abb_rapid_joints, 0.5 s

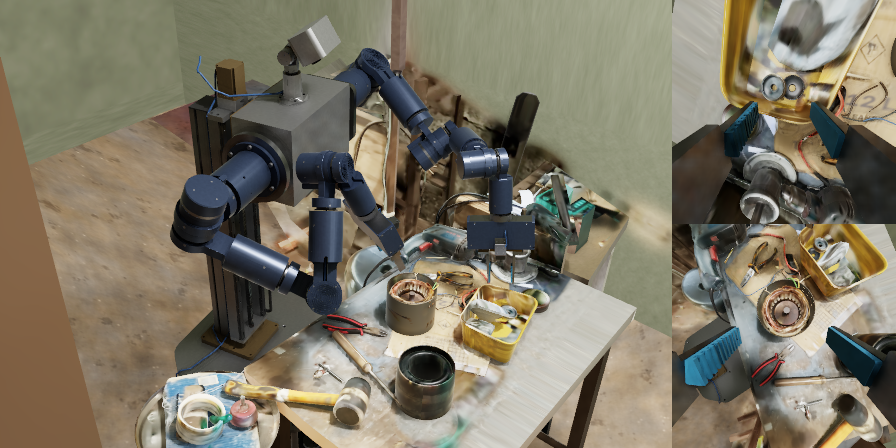R joints 157 -104 48 114 57 -129 -142, 396 -122 222, 24 35 -90, 83 -56 0, 81. L joints -149 -112 143 -50 -32 90 18, 617 70 104, 17 -15 -97, -95 -29 -12, 50. Torso joints 498. Base. Head 5 58. Camera 944 -1457 1295, -38 73 -56, 89 46 0
T_ROB_R: MoveAbsJ [156.8,-104.1,47.6,113.9,57.0,-129.3,-142.0], vmax, fine, tool0;
T_ROB_R: g_MoveTo 80.9;
T_ROB_L: MoveAbsJ [-149.4,-112.3,142.8,-50.0,-32.4,89.6,18.5], vmax, fine, tool0;
T_ROB_L: g_MoveTo 50.4;
Set_torso [497.9];
Set_base [0.0,0.0,0.0];
Set_head [4.9,58.0];

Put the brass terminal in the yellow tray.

T_ROB_R: g_MoveTo 80.2;
T_ROB_L: MoveAbsJ [-143.9,-113.7,144.3,-58.0,-31.8,102.2,-9.4], vmax, fine, tool0;
T_ROB_L: g_MoveTo 48.9;
